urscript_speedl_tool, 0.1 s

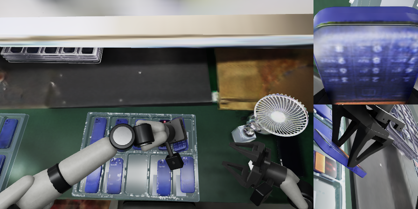R 194 557 77, -86 22 45, 11 -79 60, 72. L 54 646 164, 44 87 20, -86 48 -17, 51. Camera 772, -3 92 39, 100 3 0

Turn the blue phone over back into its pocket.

speedl(in_tool([0.065, -0.014, 0.138, 0.11, 0.10, -0.02]), a=5) # right
rq_move(52) # right
speedl(in_tool([0.023, 0.015, -0.110, 0.82, 0.32, -0.73]), a=5) # left
rq_move(140) # left
